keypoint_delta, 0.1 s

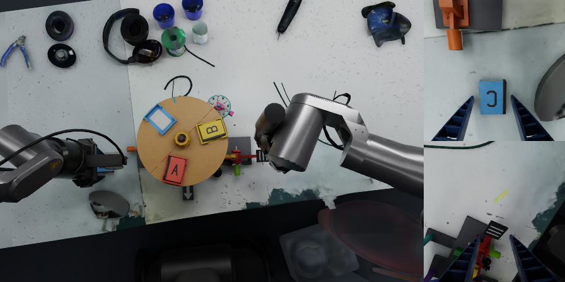R 140 762 94, -1 100 0, 53 1 -85, 47. L -316 841 71, 16 99 2, 7 0 -100, 57. Camera 859, 0 99 17, 100 0 0

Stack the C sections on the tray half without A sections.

R500500500503500496498500503 L501505499499500505500500496
